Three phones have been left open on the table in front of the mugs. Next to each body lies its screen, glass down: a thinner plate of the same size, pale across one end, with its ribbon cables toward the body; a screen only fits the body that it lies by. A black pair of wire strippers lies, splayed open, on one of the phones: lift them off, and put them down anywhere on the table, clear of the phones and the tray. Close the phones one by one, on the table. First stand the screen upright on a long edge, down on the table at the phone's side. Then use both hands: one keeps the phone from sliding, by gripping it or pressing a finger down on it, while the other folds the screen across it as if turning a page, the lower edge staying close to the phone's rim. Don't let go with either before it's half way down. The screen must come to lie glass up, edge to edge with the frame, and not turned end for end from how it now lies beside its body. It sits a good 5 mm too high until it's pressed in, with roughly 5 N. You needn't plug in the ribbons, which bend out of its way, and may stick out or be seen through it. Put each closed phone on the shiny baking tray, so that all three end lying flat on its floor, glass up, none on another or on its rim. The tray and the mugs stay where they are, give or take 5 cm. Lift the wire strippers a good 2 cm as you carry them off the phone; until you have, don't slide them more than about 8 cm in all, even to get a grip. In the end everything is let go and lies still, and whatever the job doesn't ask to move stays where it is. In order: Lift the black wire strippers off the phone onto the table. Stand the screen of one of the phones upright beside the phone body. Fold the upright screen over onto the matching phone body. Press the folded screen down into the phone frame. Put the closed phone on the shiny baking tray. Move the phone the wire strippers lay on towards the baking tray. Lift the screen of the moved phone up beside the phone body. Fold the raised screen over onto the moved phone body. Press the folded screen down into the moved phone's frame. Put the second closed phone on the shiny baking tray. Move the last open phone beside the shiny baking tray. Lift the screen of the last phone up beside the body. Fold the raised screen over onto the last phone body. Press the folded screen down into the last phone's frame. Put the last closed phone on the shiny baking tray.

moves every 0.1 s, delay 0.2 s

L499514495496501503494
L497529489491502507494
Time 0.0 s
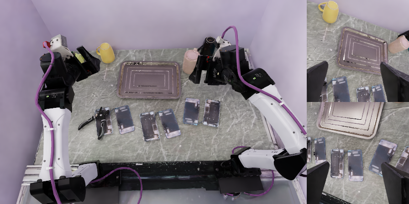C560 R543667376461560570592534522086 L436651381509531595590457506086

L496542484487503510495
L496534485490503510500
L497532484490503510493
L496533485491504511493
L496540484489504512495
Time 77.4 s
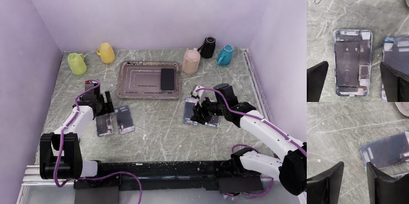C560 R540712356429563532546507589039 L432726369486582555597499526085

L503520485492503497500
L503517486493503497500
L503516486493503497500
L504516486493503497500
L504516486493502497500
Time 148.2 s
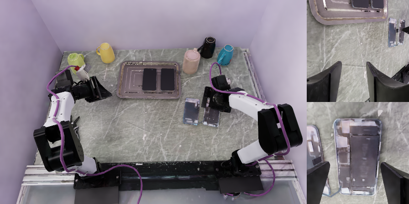C560 R571733377507588547598503478084 L445702378561555557574434485041

L509496488498503493500
L508497489498503494500
L506497491498502495500
L504498495499502496500
L502500498
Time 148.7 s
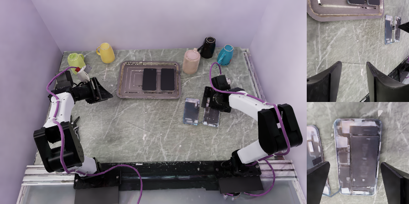C560 R571733377507588547598503478084 L446701375564553555570431484041

hold
hold
L499502501
L499502501
L499502501
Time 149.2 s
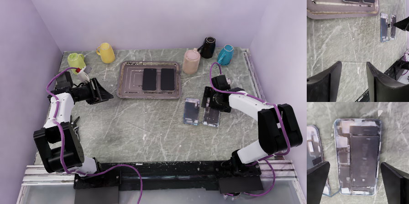C560 R571733377507588547598503478084 L447701374567551554568429483041

L499502501
L499502501
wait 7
R500504499498501499500
R501508498497501499500
R501508498497501499500
R502509497496501499500
R501509497497501499500
R501509497497500499500
R501510497496500499500
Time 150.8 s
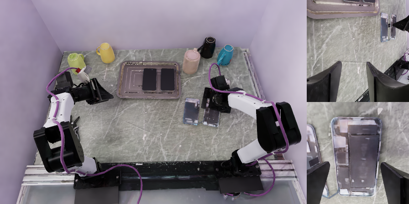C560 R571735377508589545598502478084 L447701374567551554568428483041

R502511497496501499500
R501511496496501499500
R500508497497500499500
R500504499
R501503500
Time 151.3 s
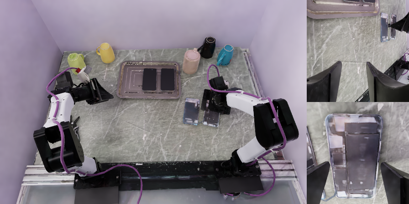C560 R572738376509591541598500478084 L447701374567551554568428483041

R501502500
R500502500
hold
hold
hold
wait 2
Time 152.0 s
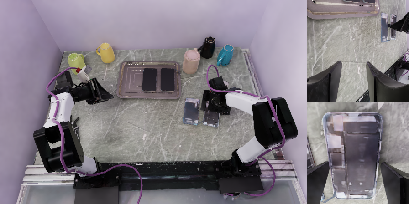C560 R572739375510591540598499478084 L447701374567551554568429483041

hold
hold
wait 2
R500500499500501500460
R500500499500501500460
R500500499500500500460
